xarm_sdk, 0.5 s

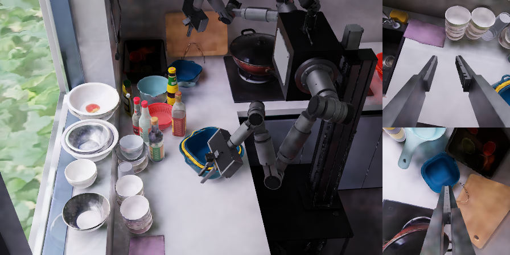R 514 -514 336, 20 -25 -95, 46 -83 32, 0. L 516 412 296, 57 7 -82, 21 -98 6, 27. Base. Camera 624 1562 1569, -4 -74 -67, -100 6 0
right.set_servo_cartesian([513.7, -513.9, 336.3, 161.3, -2.9, 30.0])
right.set_gripper_position(0)
left.set_servo_cartesian([515.7, 411.9, 295.9, 175.8, -34.9, 14.5])
left.set_gripper_position(246)
base.move(0.0, 0.0, 0.0)

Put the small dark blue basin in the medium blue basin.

right.set_gripper_position(277)
left.set_servo_cartesian([515.8, 412.0, 295.8, 175.8, -34.9, 14.5])
left.set_gripper_position(253)
